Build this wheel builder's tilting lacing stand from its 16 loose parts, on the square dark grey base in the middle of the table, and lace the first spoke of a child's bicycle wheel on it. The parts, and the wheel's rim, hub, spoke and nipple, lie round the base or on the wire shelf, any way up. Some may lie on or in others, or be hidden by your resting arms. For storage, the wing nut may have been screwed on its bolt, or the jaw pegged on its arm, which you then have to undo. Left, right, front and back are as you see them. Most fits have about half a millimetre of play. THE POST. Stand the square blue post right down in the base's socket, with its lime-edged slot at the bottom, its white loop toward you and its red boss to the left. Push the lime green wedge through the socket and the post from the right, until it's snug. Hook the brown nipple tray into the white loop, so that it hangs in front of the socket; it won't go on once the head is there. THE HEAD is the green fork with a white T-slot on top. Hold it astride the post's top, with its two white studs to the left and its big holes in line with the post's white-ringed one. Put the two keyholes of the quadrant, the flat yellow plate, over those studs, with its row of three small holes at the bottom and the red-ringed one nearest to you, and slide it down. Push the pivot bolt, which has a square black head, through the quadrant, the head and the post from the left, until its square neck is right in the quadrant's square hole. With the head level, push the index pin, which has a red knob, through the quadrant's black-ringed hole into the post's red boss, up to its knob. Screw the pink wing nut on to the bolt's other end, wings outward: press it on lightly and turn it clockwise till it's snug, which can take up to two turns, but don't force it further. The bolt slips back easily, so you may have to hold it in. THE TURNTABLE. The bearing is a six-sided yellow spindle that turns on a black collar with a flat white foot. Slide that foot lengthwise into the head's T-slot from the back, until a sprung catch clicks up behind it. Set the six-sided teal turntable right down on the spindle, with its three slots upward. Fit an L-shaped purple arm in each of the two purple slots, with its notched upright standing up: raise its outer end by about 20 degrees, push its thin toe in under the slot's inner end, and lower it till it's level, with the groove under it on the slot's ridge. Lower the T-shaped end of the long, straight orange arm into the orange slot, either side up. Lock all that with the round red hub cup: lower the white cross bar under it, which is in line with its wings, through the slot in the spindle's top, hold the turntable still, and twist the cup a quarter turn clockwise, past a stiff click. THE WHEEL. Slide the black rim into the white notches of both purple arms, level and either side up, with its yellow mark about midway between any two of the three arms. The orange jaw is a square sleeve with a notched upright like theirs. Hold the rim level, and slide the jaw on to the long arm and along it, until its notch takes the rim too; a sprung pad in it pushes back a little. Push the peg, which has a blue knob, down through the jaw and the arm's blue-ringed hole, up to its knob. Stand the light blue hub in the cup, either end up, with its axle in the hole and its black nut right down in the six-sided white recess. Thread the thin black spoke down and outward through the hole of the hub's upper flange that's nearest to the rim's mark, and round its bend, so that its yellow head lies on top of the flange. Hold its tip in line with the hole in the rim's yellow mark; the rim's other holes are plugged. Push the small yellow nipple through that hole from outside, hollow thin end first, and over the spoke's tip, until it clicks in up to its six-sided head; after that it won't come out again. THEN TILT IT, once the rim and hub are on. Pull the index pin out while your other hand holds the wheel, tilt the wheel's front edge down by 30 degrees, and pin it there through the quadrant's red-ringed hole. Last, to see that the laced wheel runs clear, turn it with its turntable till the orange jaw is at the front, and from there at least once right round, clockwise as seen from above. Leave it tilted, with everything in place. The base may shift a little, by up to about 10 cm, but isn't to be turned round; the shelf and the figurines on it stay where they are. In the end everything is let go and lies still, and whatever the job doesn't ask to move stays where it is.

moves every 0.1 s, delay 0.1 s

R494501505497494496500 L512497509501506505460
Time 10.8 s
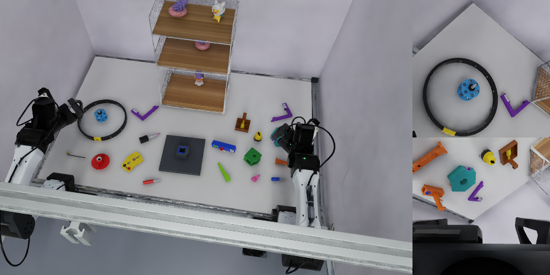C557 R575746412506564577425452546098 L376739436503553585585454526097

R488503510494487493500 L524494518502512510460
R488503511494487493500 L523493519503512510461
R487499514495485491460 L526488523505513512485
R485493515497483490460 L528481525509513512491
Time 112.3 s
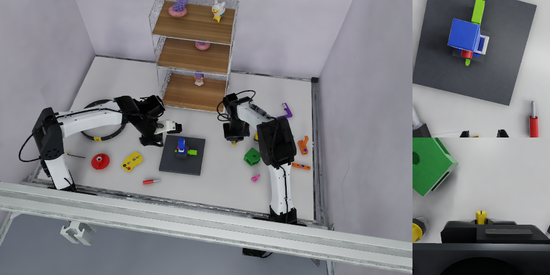C557 R529793434498600504401499489013 L458766416533594503511499401020

R500515497497498499490
R500517496496499499490
R500517496496499499490
R500517495496499499490
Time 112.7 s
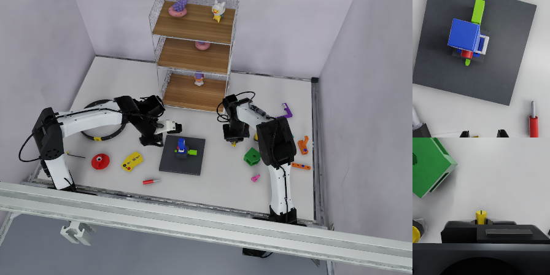C557 R529794434498600505401499489013 L458766416533594503511499401020

R500516496496499499490
R500515496496499499490
R500514497496499499490
R500514496496499499490
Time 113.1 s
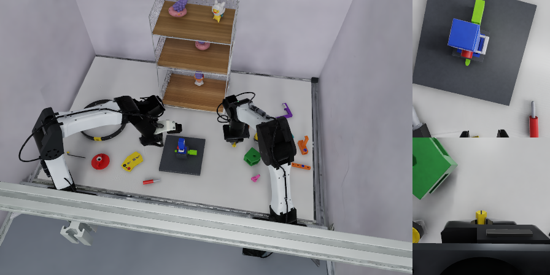C557 R530794434499600504401499489013 L458766416533594503511499401020

R500513497496499499490
R499509498
R499503499
hold
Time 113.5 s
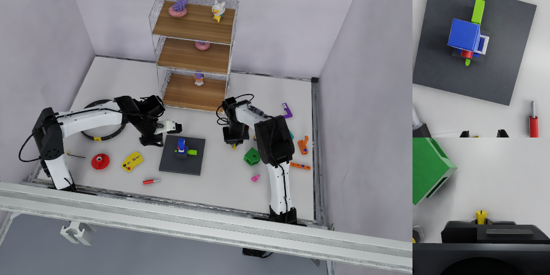C557 R530797433500600501401500489013 L458766416533594503511499401020

hold
R500501499500500500518
R501501498499500499518
R503487503503503498516
R506473508506505497500
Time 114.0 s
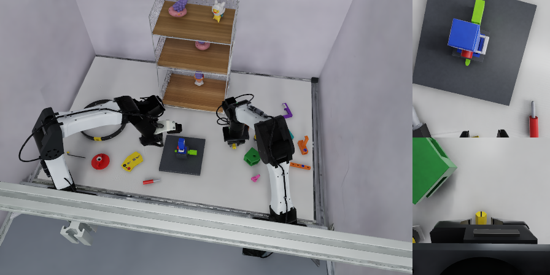C557 R530798433500600501401500488028 L458766416533594503511499401020

R506470510507506497500
R507461520514509498500
R507453529521512499500
R509452534526515500500
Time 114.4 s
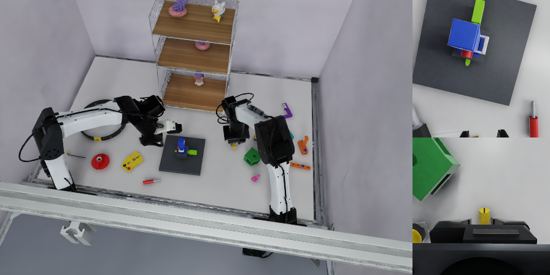C557 R531795435503600505400504491029 L458766416533594503511499401020

R509455537529516500500
R511465534528517501500
R512474531526518501500
R513482527524517501540
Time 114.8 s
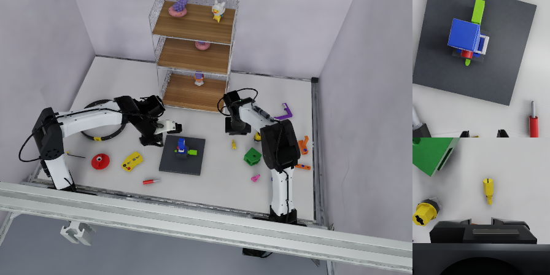C557 R533787442505597525400505503029 L458766416533594503511499401020

R513484525524516501540
R511484517518512501538
R507483511512508501515
R504480511509505502509
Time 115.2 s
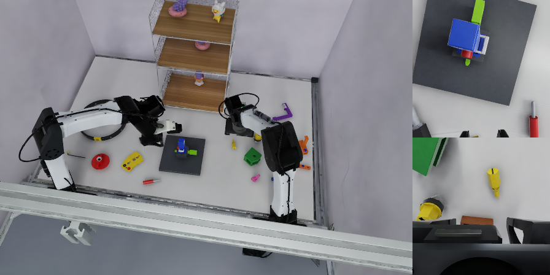C557 R536789445510593536401505514077 L458766416533594503511499401020

R503480509508504502500
R503479510508504502500
R502478512510504502500
R504484514510506502500
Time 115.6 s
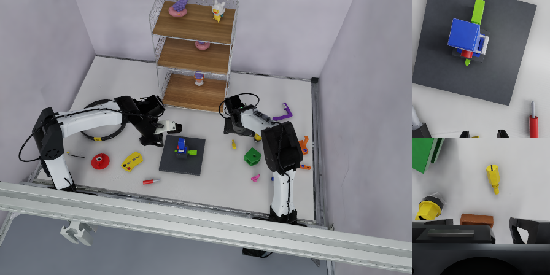C557 R536788446510592538401504515081 L458766416533594503511499401020

R506489515511506502500
R508493514510507502500
R509496513509507501500
R509495514509507501500
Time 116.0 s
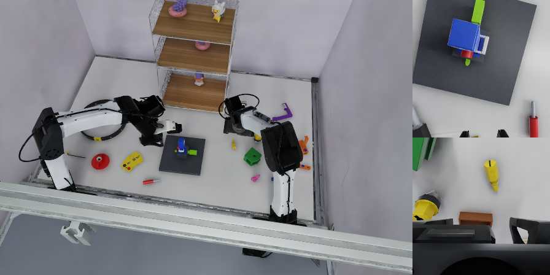C557 R536789448509591541401503516081 L458766416533594503511499401020

R510496514509507501500
R511499512508507501500
R511501511507507501500
R510499511506506501500
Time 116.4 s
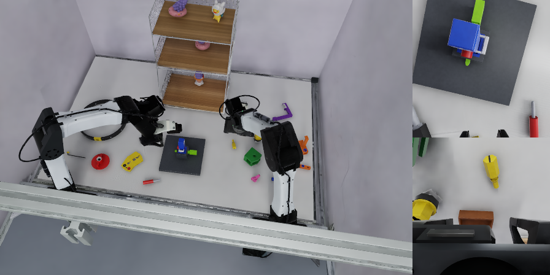C557 R536790449509589545402501518081 L458766416533594503511499401020

R509497510505506500500
R508497508505505500500
R508497507504505500500
R507497507504505500500
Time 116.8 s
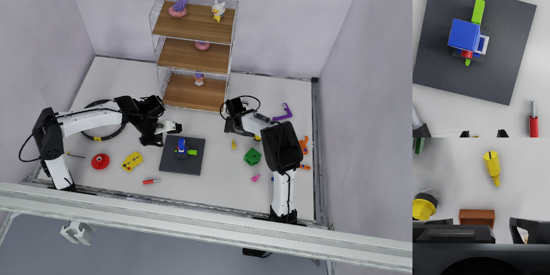C557 R537791450510588547402501519081 L458766416533594503511499401020

R507496506503505500500
R507496505503504500500
R505497504502503500500
R503498503
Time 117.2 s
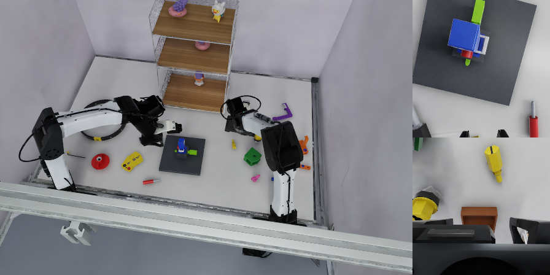C557 R538790451511587548403500522081 L458766416533594503511499401020

hold
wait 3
R500505503
R500509507
R500513509501499500500
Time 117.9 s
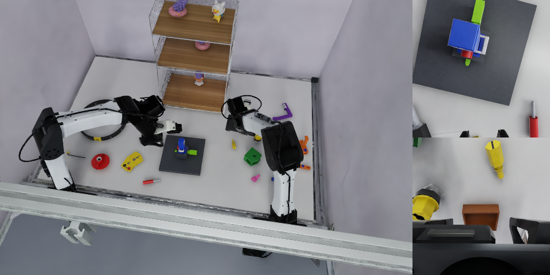C557 R539790452512586549403500524081 L458766416533594503511499401021

R500513509
R499509509
R499507508
R500508506
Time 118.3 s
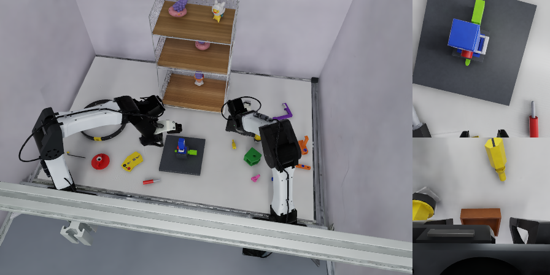C557 R539794454512586549403500525081 L458766416533594503511499401021

R501510505
R501509504499498500500
R500507503
R499505501
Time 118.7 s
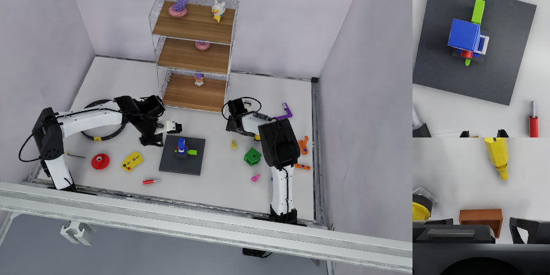C557 R540797456513586549403500526081 L458766416533594503511499401021

R498502501
R497501502
R497500501
R497500501
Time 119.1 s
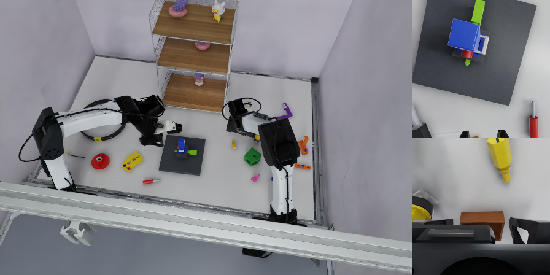C557 R540797456513586549403500526081 L458766416533594503511499401021

R497501501
R497501501
R497500501
R498500501
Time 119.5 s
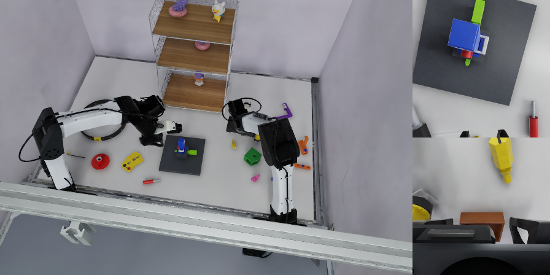C557 R540797455512586549403501524081 L458766416533594503511499401021

R498498502
R499498502
R499498502
R500498502
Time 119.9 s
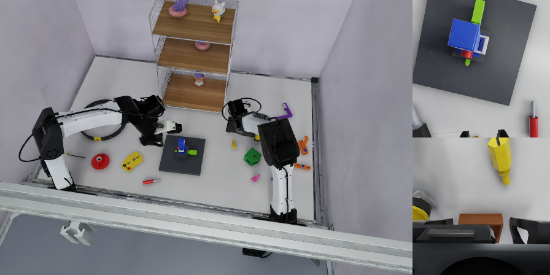C557 R540798455511587548403500523081 L458766416533594503511499401021

R500498502
R500498502
R500498501
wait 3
R501501497498500499460 L503499500499500499500
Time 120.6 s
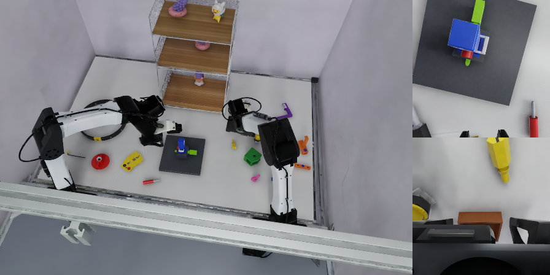C557 R539797456511587549403500523081 L458766416533594503511499401021

R501503495497500499460 L506498499499500497500
R497489491497500500460 L509500499495499491500
R493475487497499501460 L510503499491497486500
R491470486498498502460 L510505499491496485500
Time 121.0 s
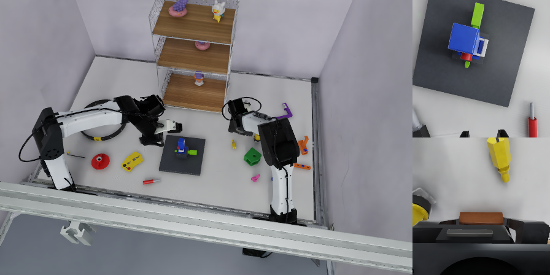C557 R540797455512587547403501523059 L460766415537593501511497401021

R480466479500496504460 L505505500490495485500
R470465474502494507490 L505500500491495483500
R463469469503493508490 L505496500492495482500
R464481460501492508490 L503496500492496482500
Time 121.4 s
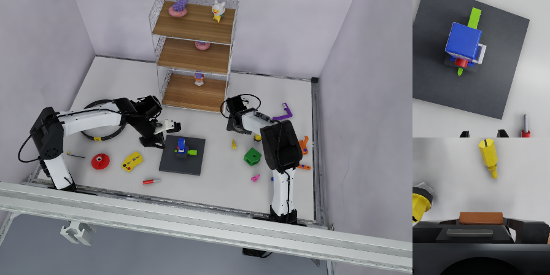C557 R535789452507587549402497519059 L460770416544590495516487402021

R469492454498492507490 L503496499491496482500
R471496453498492507490 L502496498491497482500
R472496454498493508490 L499498497491497483500
R472494454499493508490 L496498497492497484500
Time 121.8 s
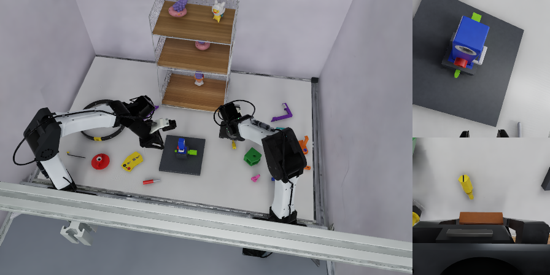C557 R525786440497588548401492510059 L458772416554583491519477405021

R473493454500493509490 L495498496492497484500
R477496453499493508490 L496497497495498488500
R481499451498494507490 L498497498497499492500
R485501451497495505490 L499496498499500495500
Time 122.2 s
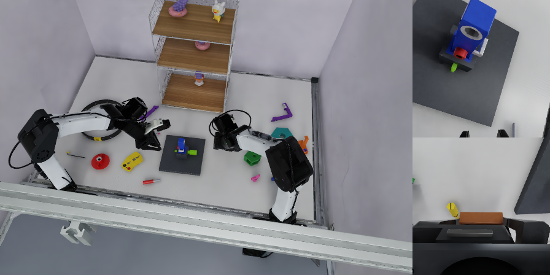C557 R517785425487588546401485500059 L456773415562577487521468407021

R481498452497498500490 L499497498500500496500
R478495454497501495490 L498497498500500497500
R483495464498503493490 L498497498500500497500
R484489475501506490490 L498497498500500497500
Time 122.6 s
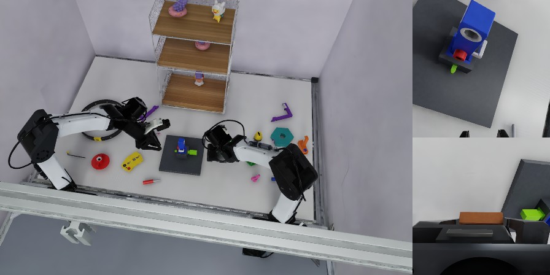C557 R509785413484589542401485495059 L456773415562577487521468407021

R482482487504509488490 L499497498500500497500
R478480491506509486490 L498497498500500497500
R475481487507508486490 L499497498500500497500
R481483484508507485490 L500498499
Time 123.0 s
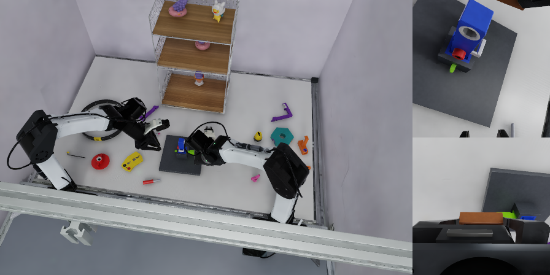C557 R498779409490588546400491496059 L455773415563577488520468407021

R485482484509507486490
R484482482510506488490
R482482481510505490490
R481482480510504491490
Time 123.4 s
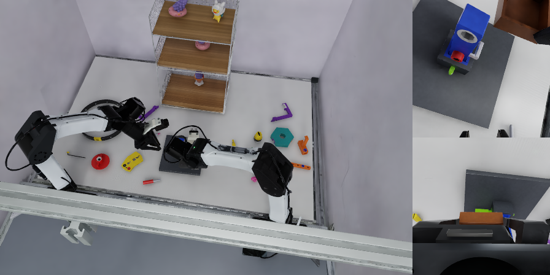C557 R485773403497585553400498497059 L456772415565575488520468407021

R490486485508504492490
R490500493504507495490
R490513500499509498490
R486520504497510499490
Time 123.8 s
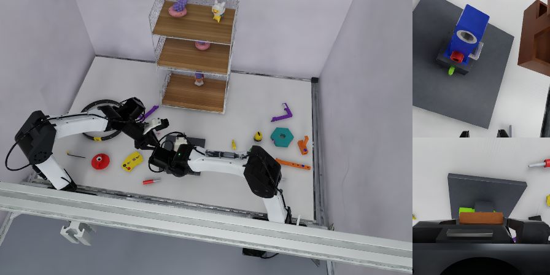C557 R477771399498583555400499498059 L456772415565575488520468407021

R490523507496509500490
R498520507496508500490
R503516508496507500490
R503512507497506500490
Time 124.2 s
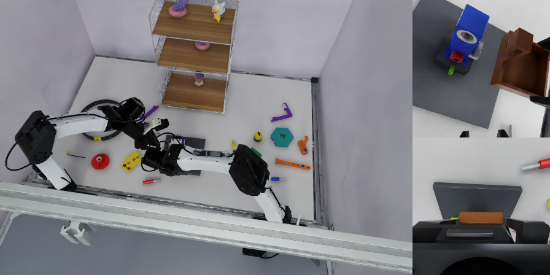C557 R473778401502585552400499505059 L456772415565575488520468407021

R502511505498504500490
R502510503498503500490
R503509503
R504510503
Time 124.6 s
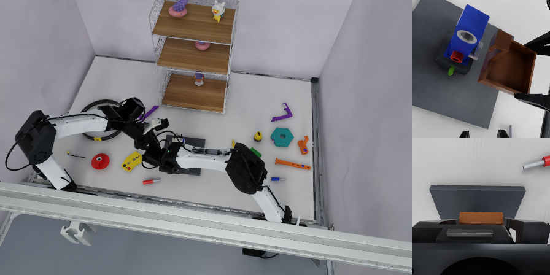C557 R472781403503586550400498508059 L456772415565575488520468407021

R505511503
R506513502499502498490
R507512501499502497490
R508511499499502496490
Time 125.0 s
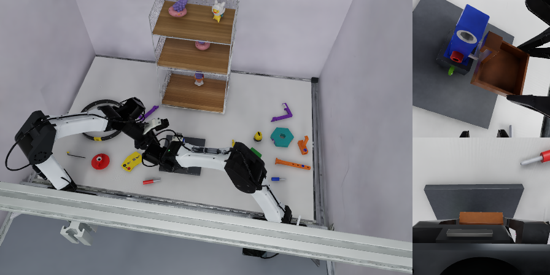C557 R472782405502587550401496510059 L456772415565575488520468407021

R508509498499501496490
R507506497499501497490
R507504498
R507504498
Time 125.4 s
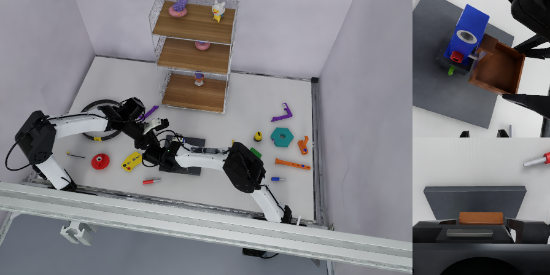C557 R472783405502587550401497510059 L456772415565575488520468407021

R507504498
R507504498
R507504498
R507504498
R505503498
R504501499
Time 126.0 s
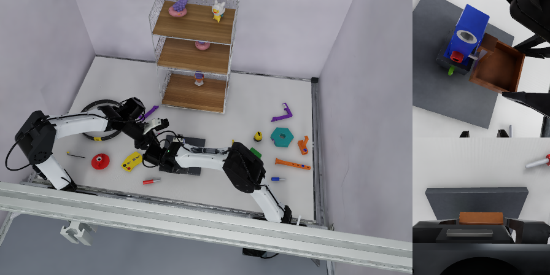C557 R473784405503587549401498511059 L456772415565575488520468407021

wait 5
R499501502
R499504503502499500490
R499504503
R499507502
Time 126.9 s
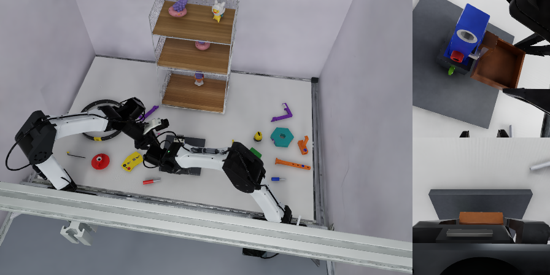C557 R474785404505587549401500511059 L456772415565575488520468407021

R497506504503499500490
R496505504503499500490
R496504504503499500490
R495503504503499500490
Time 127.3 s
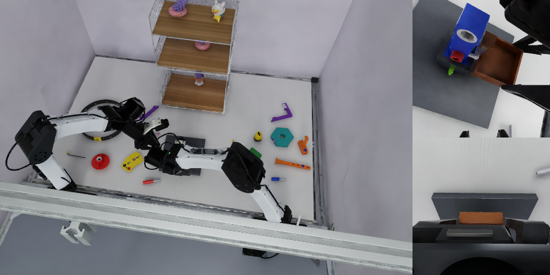C557 R475787404506587548401501511059 L456772415565575488520468407021

R495502504503499501490
R495501504
R495501504
R496500503
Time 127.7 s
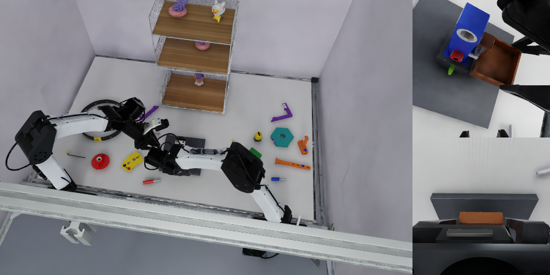C557 R475788404506587549401500511059 L456772415565575487520468407021

R497501502
hold
hold
hold
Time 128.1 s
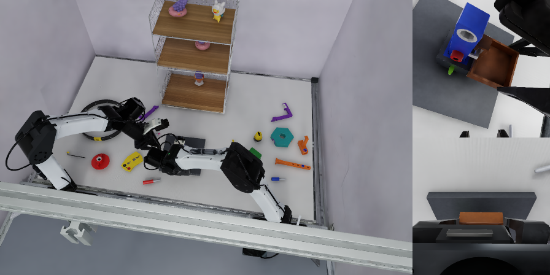C557 R474788405505586550401500511059 L456772415565575487520468407021

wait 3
R498500499500499499490
hold
hold
R499498500
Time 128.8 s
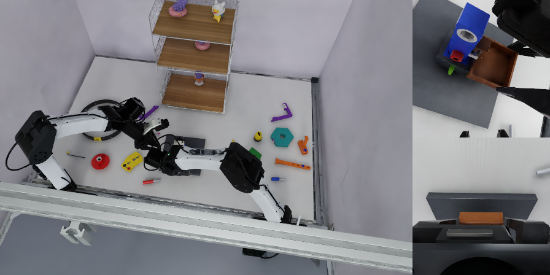C557 R474788405506586551401501510059 L456772415565575487520468407021

R499497500
R499497500
R498497499
R498497499
R498497500
R499497500
R499498500
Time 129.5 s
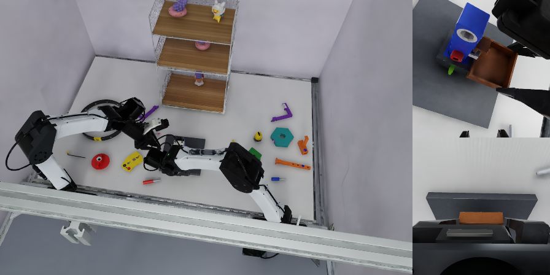C557 R474788405506586551400501510059 L456772415565575487520468407021

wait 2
R498500500
R498501499
R498502499
R499504499
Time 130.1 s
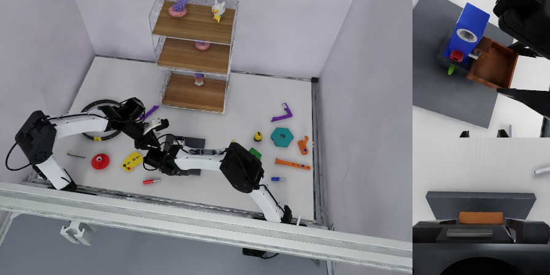C557 R474788405506586551400501510059 L456772415565575487520468407021

R499506500
R500507500
R500507500
R499507499
R499506499
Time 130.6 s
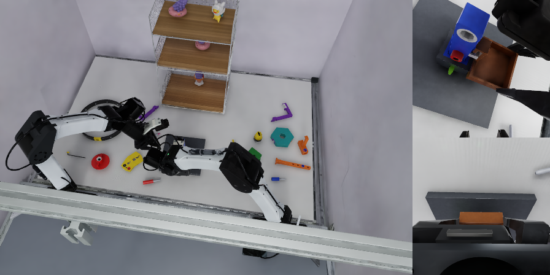C557 R474788405506586551400501510059 L456772415565575487520468407021

R499506499
R500506500
R500506500
R500506499
R500505499
R500505499
R500505499
R500505499
R500505499
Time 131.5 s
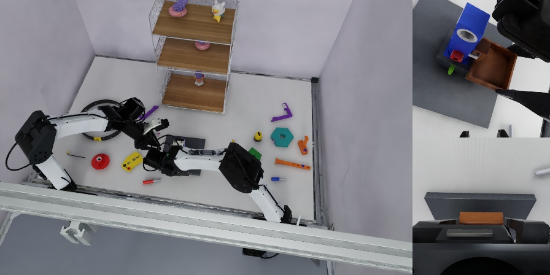C557 R473789405506585552400501510059 L456772415565575487520468407021

R500505499
R500505499
R501501499
R501498498
R501494498
R500491499
R500491499
R500491499
R500491499
R500491499
R500491499
R500492500
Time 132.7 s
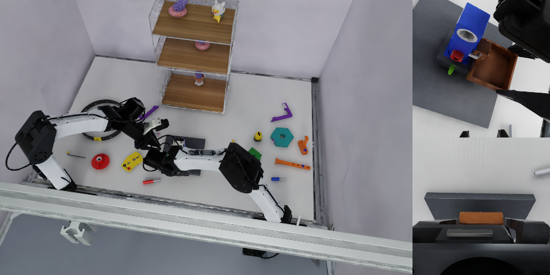C557 R473788405505586551400500510059 L456772415564575487520468407021

R502494500
R502495500
R501495501
R500494502
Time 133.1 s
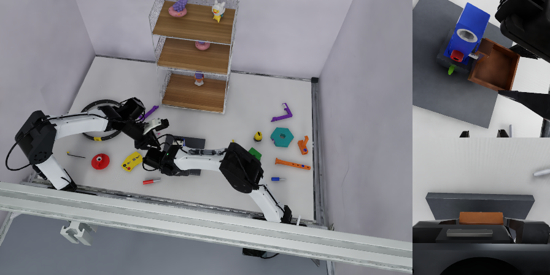C557 R473788404506586550400501509059 L456772415564575487520468407021

R499494502
R500495502
R500495502
R500496501
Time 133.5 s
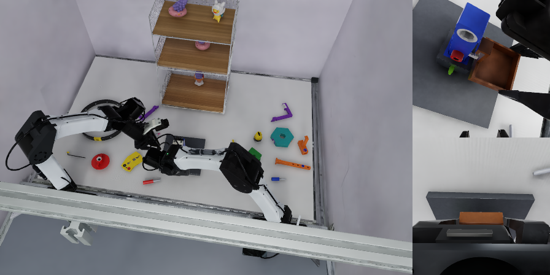C557 R473787404506586550400501509059 L456772415564575487520468407021

hold
hold
hold
hold
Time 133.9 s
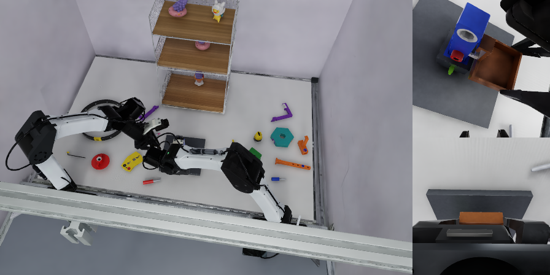C557 R473786405505586551400500510059 L456772415564575487520468407021

hold
R500502500
R500502500
R501502500
R501502500
R501502500
R501502500
R501505500
R502508500
R502509500
R502509500
R502509500
R502509500
R502508500
R502508500
